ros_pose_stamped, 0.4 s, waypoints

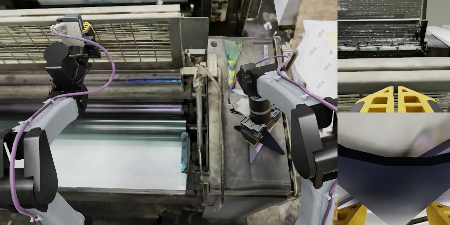R 326 -209 16, -21 -19 -96, 72 -69 -2, 56. L 543 299 260, 100 -2 0, -2 -100 1, 0. Camera -5 -6 854, 43 9 -90, 4 -100 -8
right_pose: {position: {x: 0.3256, y: -0.2093, z: 0.0157}, orientation: {x: 0.910, y: 0.389, z: -0.136, w: 0.048}}
right_gripper: {position: 0.0563}
left_pose: {position: {x: 0.5429, y: 0.2995, z: 0.2601}, orientation: {x: 0.706, y: -0.003, z: 0.708, w: 0.008}}
left_gripper: {position: 0.0000}

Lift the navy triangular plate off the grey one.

right_pose: {position: {x: 0.3275, y: -0.2077, z: 0.0167}, orientation: {x: 0.910, y: 0.389, z: -0.135, w: 0.048}}
right_gripper: {position: 0.0158}
left_pose: {position: {x: 0.5750, y: 0.3004, z: 0.2482}, orientation: {x: 0.725, y: 0.001, z: 0.689, w: 0.000}}
